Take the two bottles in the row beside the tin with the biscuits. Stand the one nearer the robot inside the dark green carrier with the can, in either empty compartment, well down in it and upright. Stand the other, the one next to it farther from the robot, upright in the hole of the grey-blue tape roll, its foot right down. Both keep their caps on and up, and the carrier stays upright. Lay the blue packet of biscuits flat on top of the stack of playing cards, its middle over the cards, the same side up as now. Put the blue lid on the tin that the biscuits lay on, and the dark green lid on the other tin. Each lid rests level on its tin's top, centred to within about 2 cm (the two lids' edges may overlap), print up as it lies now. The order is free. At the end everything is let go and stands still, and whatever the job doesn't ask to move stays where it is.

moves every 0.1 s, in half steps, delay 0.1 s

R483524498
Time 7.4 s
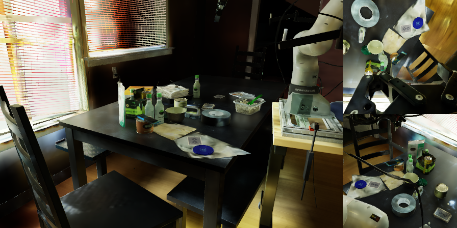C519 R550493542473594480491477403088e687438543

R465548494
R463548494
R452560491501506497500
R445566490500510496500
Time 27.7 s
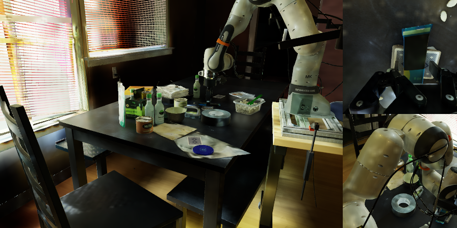C519 R561616633500600499474499403062e615460587

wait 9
R485478485
R472458472
R447424451502498504493
R432396434502496508493
R424380416503496510495
R427376405501498511500
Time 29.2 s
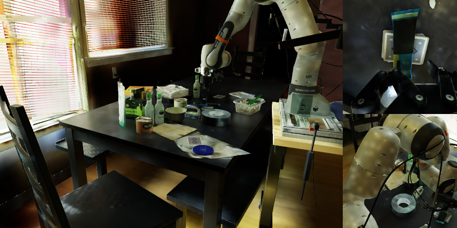C519 R552609628496600501478500403055e616457583

R431384399501498511500
R432394396500498509500
R439416406499500507500
R446432415501500506500
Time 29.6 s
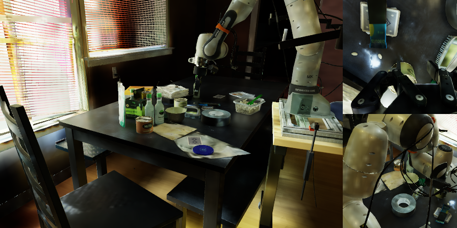C519 R537593615488599502482499402055e619450574

R453446423501500506500
R474462446
R469468449501502502500
R460470446500502504500
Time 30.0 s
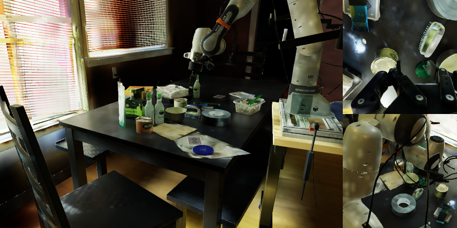C519 R528587604483599502485499401055e620447569

R447466438501502506500
R455470449501502506500
R450474447503502505500
R445476447504502507500
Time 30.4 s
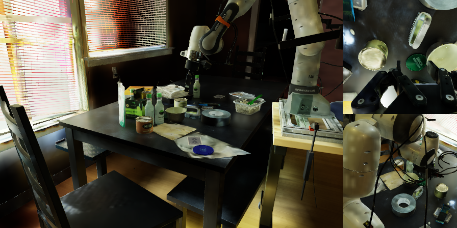C519 R521584596480598501486498401055e619447566

R437478440504502507500
R448484453504502507500
R444488453504500507500
R439492453504500507500
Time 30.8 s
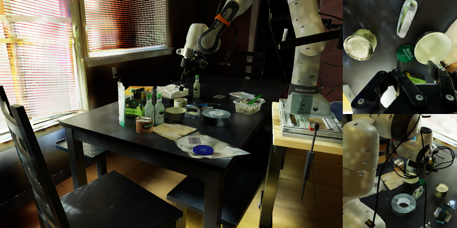C519 R514580588476597501488498401055e618447563

R429492447505500509500
R441496456505500506500
R439496453505500506500
R434494451505500506500
